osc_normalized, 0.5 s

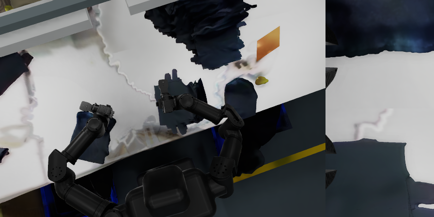R 458 -134 56, 21 3 -98, -17 -98 -6, 22. L 492 198 43, 3 5 -100, 80 -60 -1, 32. Camera 194 -37 1432, 17 -6 -98, -33 -94 0

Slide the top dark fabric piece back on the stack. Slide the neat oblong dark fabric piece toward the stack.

[0.009, 0.036, -0.026, -0.028, 0.136, 0.006, 0.53, 0.002, -0.003, -0.003, 0.001, 0.000, 0.000, 0.33]
